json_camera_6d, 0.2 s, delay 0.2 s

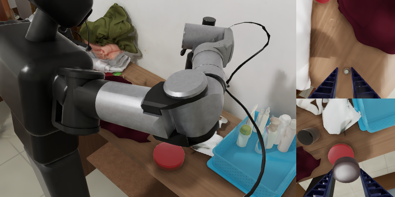R 134 72 871, -1 77 64, 45 57 -69, 53. L -358 -141 1345, 20 78 59, -24 63 -74, 28. Camera 790, 0 -77 -64
{"right": {"position": [0.134, 0.072, 0.871], "rotation": [0.895, -0.280, 0.347, 0.446, 0.574, -0.687], "gripper": 0.053}, "left": {"position": [-0.358, -0.141, 1.345], "rotation": [0.948, -0.005, -0.317, -0.243, 0.629, -0.739], "gripper": 0.028}}

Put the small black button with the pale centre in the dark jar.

{"right": {"position": [0.134, 0.072, 0.871], "rotation": [0.895, -0.281, 0.346, 0.446, 0.574, -0.687], "gripper": 0.012}, "left": {"position": [-0.379, -0.131, 1.354], "rotation": [0.961, 0.004, -0.276, -0.218, 0.623, -0.751], "gripper": 0.028}}
